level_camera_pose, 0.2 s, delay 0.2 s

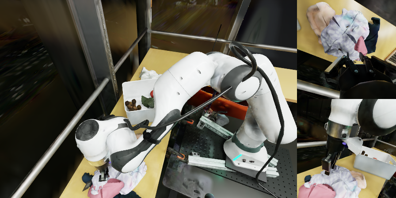R -187 732 255, -3 100 2, 14 2 -99, 45. Camera 907, 0 72 69, 100 0 0
R453683314497600502514502401045

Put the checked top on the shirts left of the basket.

R458655319500600501516501401045
